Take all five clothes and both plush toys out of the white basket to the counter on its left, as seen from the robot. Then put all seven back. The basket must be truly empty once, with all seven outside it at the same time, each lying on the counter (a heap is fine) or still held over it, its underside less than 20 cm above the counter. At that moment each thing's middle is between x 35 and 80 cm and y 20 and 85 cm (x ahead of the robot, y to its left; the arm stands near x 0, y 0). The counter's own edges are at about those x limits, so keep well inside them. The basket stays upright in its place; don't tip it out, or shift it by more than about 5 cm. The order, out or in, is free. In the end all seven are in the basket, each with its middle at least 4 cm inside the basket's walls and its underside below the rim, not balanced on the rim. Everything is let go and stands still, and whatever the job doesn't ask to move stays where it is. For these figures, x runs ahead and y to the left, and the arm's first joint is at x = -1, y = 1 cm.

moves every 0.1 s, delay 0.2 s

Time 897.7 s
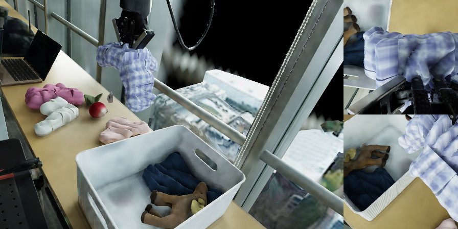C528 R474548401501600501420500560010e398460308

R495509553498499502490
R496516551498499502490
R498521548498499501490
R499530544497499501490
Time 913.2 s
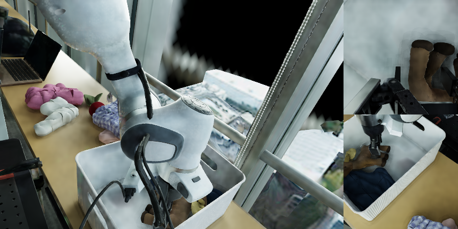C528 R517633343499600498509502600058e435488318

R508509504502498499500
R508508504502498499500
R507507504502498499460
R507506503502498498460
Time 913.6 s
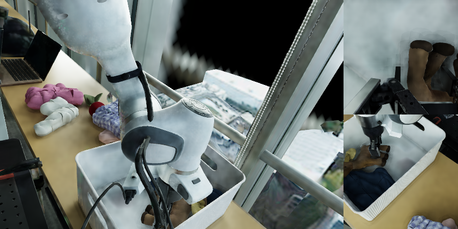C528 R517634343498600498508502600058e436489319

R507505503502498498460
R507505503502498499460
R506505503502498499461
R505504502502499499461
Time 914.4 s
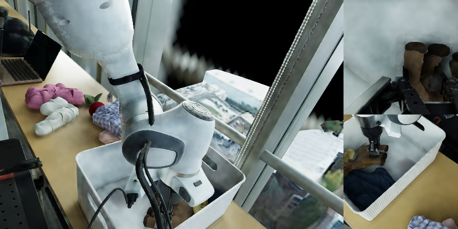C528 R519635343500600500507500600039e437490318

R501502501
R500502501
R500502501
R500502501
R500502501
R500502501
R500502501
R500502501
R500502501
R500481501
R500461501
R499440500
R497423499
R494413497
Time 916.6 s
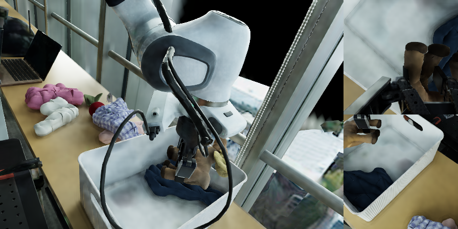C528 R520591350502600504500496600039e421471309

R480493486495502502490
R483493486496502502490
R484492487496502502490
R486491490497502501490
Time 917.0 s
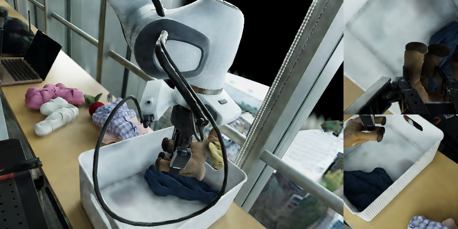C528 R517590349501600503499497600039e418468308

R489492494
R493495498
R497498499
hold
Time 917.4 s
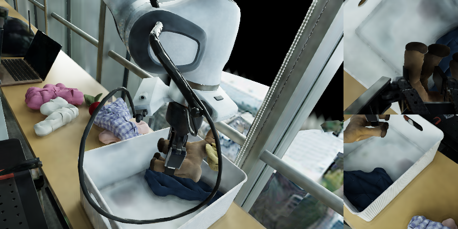C528 R513587347500600500501500600039e415467307

R502502500
R503502501
R503502501
R503502501
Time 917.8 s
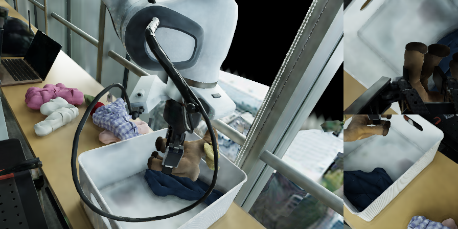C528 R513587346500600500501500600039e414466307

R503502501
R503502501
R503502501
R503502501
R503502501
R504501501
R504500502
R504499502
R503499501
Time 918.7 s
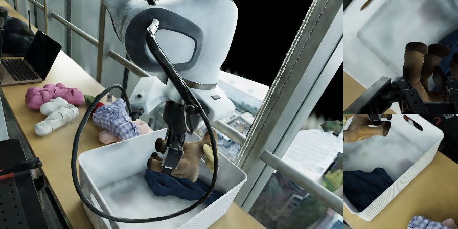C528 R513588346500600500501500600039e415466307

hold
hold
hold
hold
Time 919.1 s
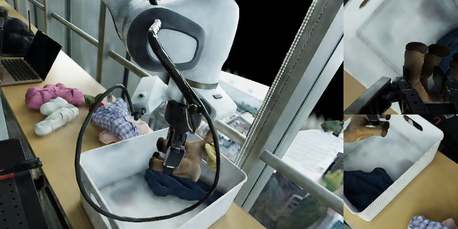C528 R513587347500600500501500600039e415466307

R487498507500496500490
R475496514500493500490
R463495520500490500490
R453494523500488500490
R448492522501487500490
R447492520501486500490
R447493518501486499490
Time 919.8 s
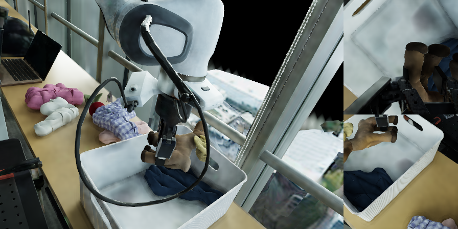C528 R505587354499600499491501600039e411465307

R448494517501487499490
R448496517501487498490
R448496517501487498490
R448496517502486498490
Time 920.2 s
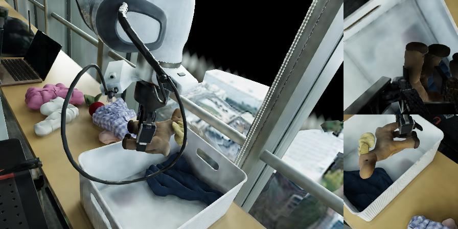C528 R492587361498600499479501598039e405462306

R449496517502486499490
R449496516501486499490
R450496516501487499490
R450497516501487498490
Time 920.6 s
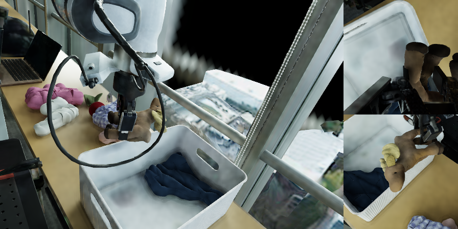C528 R478586368498600499467500594039e400460304

R451497516502487498490
R451498516502487498490
R451499515501486499490
R452502515501486499490
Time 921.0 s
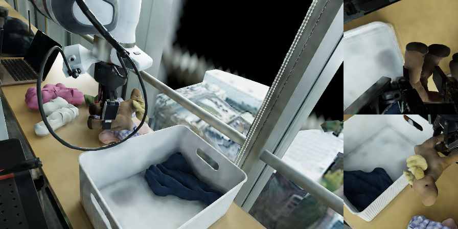C528 R465586375499600499456500590039e395458303

R453505515501487499490
R456512514501488498490
R458518513501488498490
R463525510501489498490
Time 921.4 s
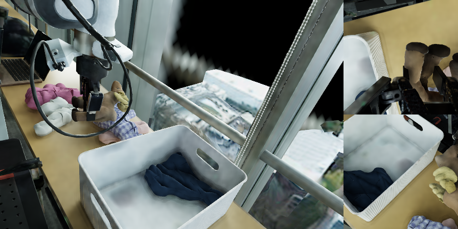C528 R452588381498600499445500583039e392458303

R467532509501490499490
R471538508501492499490
R474542508501492499490
R476545508501493499490
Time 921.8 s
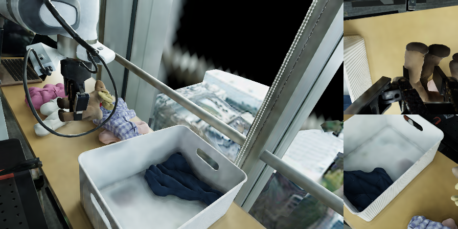C528 R442595385499600499437500578039e392459307

R476545508501493500490
R478546507500494500490
R479546507500495500490
R482546506500496499490
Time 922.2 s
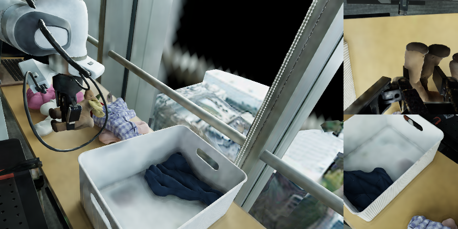C528 R436608388499600500432500573039e396462314

R485544505501497499490
R489534504
R493529503
R497523503
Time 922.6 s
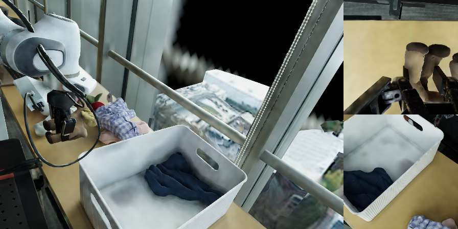C528 R431621389499600499428500570039e400467323

R498520503
R499518502
R499516502
R499511501
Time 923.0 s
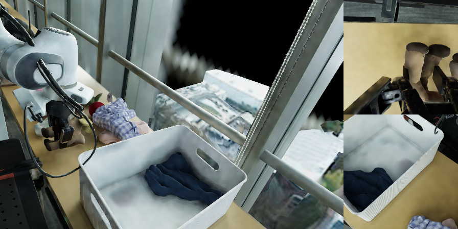C528 R430628390499600500428499569039e403471327

R499509501
R499508501
R499508500
R499509500500500499490
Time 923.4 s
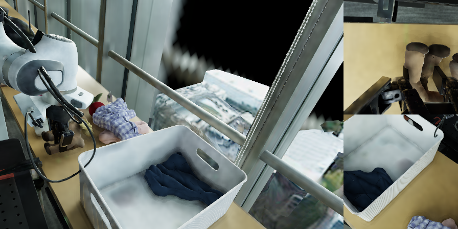C528 R430631390498600500428499569039e404473330

R499509500
R500506500500500499521
R500504500501500498521
R500501500501500498521
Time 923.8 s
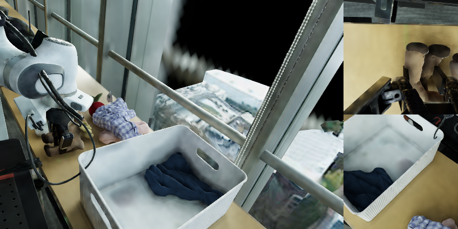C528 R429633390498600499428499569039e405474331

R500500499501500498513
hold
R499500498
R498500498
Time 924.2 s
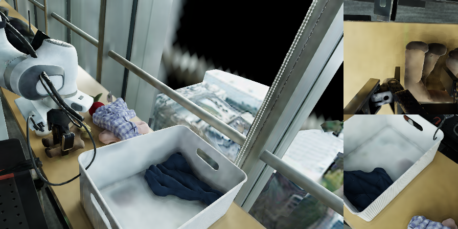C528 R430634391499600500427499569059e405475332

R497501497
R498500497
R498500497
R499499497
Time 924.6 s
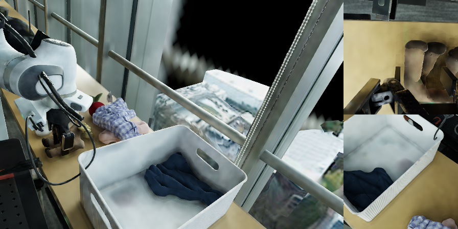C528 R430634391500600500428500569059e405475332

R500499498
hold
hold
hold
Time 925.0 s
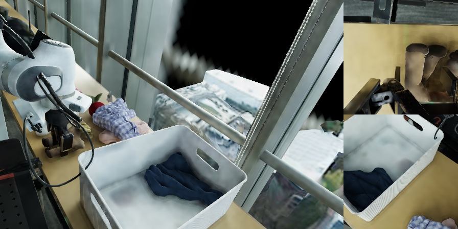C528 R430634390500600500428500569059e404474332

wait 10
R502476499
R505452499
R513431497
R518419494499501501500
R527420491499501502530
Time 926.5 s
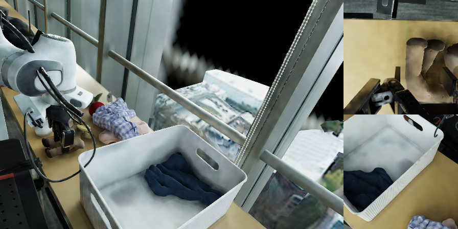C528 R432626391501600501428500569059e402470326

R531425489499501503530
R534440490499501503526
R535453493500501504516
R537468496500500504507
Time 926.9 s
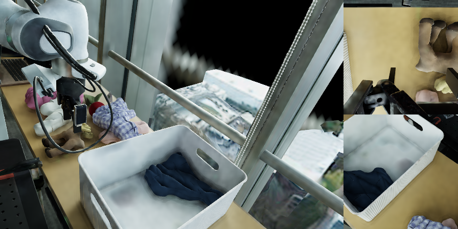C528 R443602389503600500429502571081e396462313

R539479498500500504500
R542488499499500504500
R543494500499501504500
R545499502500501505500
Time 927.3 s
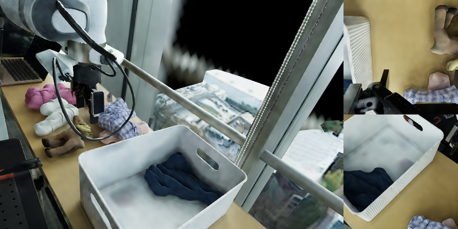C528 R455593386504600500430502572088e396460308

R547503503500500505500
R548506504500500505500
R549507505500500505500
R549507505500500505500
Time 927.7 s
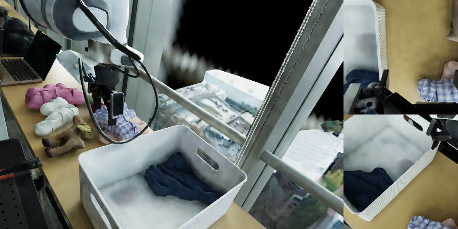C528 R468591383504600500432502573088e400461309

R549507506500500505500
R550507506500501505500
R550507506500501505500
R550508506501500504500
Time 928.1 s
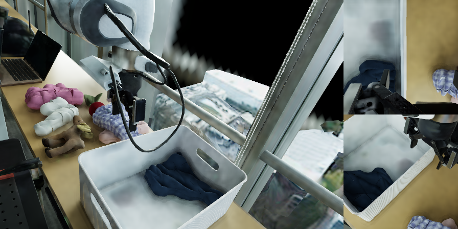C528 R483591382504600500433503574088e406464312

R550508506501500504500
R550509506501500505500
R551509506501500505500
R551511506501500505500
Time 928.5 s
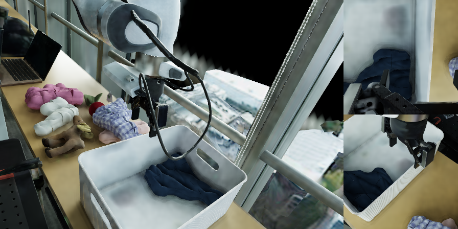C528 R497591380504600499434503575088e413469315

R551514506501500504500
R550519507501500504500
R549524508502500505500
R535521510502500505500
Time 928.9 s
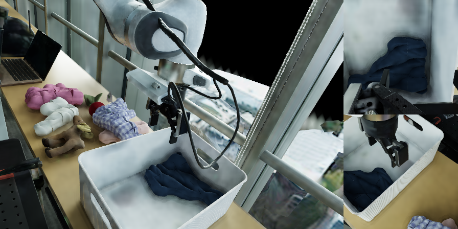C528 R511592378504600498435504576088e420474318

R531525510502499505500
R526527510502499504500
R524527510502499504500
R517522510502499504500
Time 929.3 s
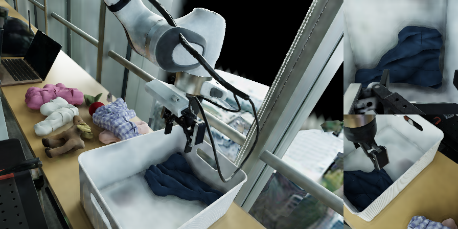C528 R521596378503600498436503577088e427481320

R514521510502499504500
R512520510502499504500
R510519510503499504500
R509519510503499504500
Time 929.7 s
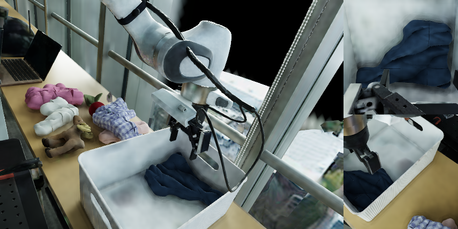C528 R525601378503600498437504577088e431485322

R508518509503499504500
R508517509502498503500
R508517510503498503500
R508517510503499503500
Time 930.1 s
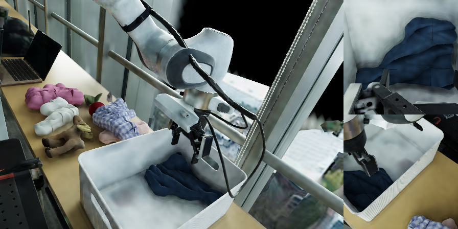C528 R527604378502600498437503577088e433488323

R507515509503499503500
R506512510503499503500
R505510510503499503500
R504509510503498503500
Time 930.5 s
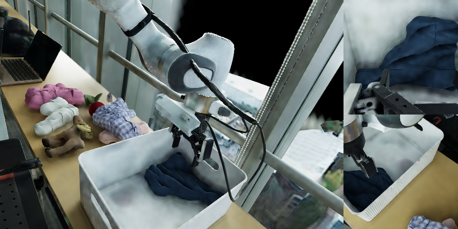C528 R528606377502600498437503577088e434489323

R503509510503498503500
R503509510503499503500
R503508508502499503500
R502505506
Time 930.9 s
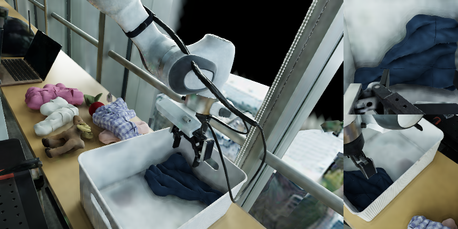C528 R528607379501600499436502577088e434491324

R502502503
R501499502
R500498501
R499498500
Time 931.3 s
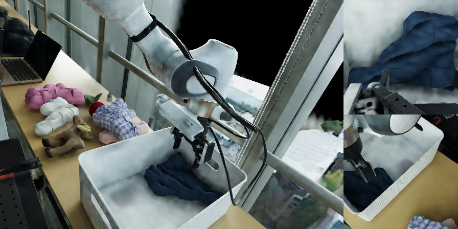C528 R529609380499600500436500577088e436493324

R498499500
R498499499
R498499499
R498499499
R498499499
R498499499
R498499499
R498499499
R498499499
R498499499
R498499499
R498499499
R498499499
R498499499
R499499499
hold
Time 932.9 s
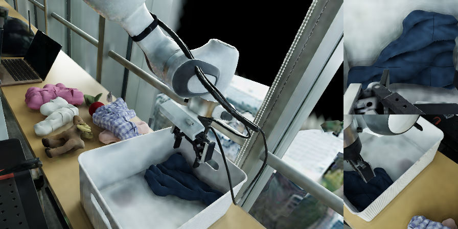C528 R529609380499600500436499577088e436493324

hold
hold
hold
hold
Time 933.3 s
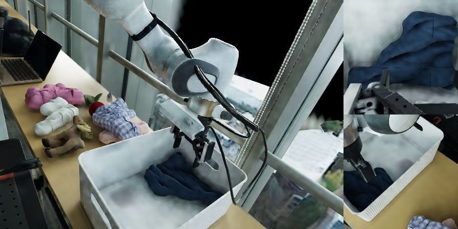C528 R529608380499600500436499577088e436493324

R500513500
R500525501
R501536502500499499500
R504544504
R507548504501499497500
R508546504501499497500
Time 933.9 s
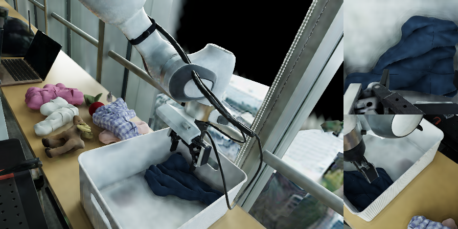C528 R527614379498600499436499576088e437495325

R509535504
R509530504
R510525505
R511523506
